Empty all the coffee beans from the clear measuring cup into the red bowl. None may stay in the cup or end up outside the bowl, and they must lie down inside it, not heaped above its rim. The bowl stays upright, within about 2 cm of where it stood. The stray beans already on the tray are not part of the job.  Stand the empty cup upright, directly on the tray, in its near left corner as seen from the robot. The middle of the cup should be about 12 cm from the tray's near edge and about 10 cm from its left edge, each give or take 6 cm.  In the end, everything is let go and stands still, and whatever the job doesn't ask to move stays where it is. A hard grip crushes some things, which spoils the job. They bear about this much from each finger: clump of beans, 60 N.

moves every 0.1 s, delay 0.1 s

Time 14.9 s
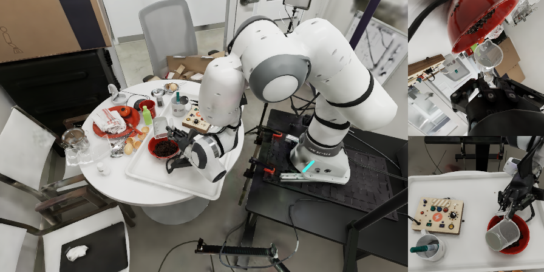C548 R464677422437505577434443450027e538558362

R496500498503498501490
R498500499
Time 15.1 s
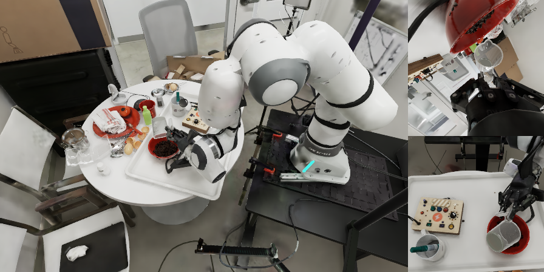C548 R463677422436503577435444448027e538560361

hold
hold
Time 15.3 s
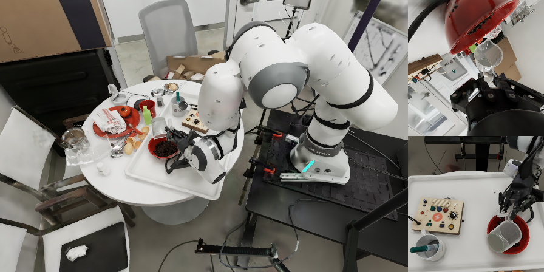C548 R462677421435502576436445447027e537561361

hold
hold
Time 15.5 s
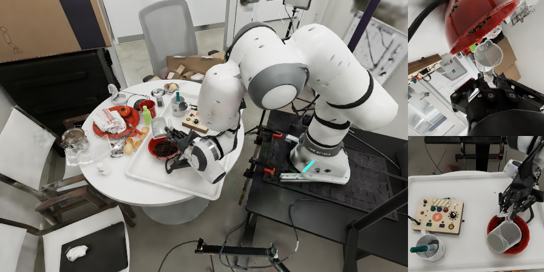C548 R462677421435502576436445447027e537561360

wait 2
R502499499495503504490
R503499498492505507490
R507499494484511514490
